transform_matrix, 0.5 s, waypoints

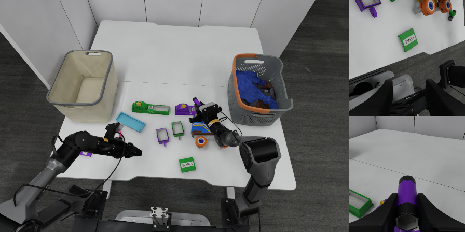R 449 -138 159, 87 44 -25, 45 -89 -1, 22. L 162 117 235, 14 -66 -73, -17 -75 64, 36. Camera -98 -29 973, 51 1 -86, 5 -100 2
right matrix: 0.223 0.448 0.866 0.449 0.105 -0.894 0.436 -0.138 0.969 -0.006 -0.246 0.159; gripper: 0.022
left matrix: 0.975 -0.171 0.142 0.162 -0.034 -0.747 -0.664 0.117 0.220 0.642 -0.734 0.235; gripper: 0.036

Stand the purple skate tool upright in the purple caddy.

right matrix: 0.121 0.447 0.886 0.494 0.055 -0.895 0.443 -0.136 0.991 -0.004 -0.133 0.143; gripper: 0.010
left matrix: 0.975 -0.171 0.142 0.161 -0.034 -0.747 -0.664 0.117 0.220 0.643 -0.734 0.235; gripper: 0.035
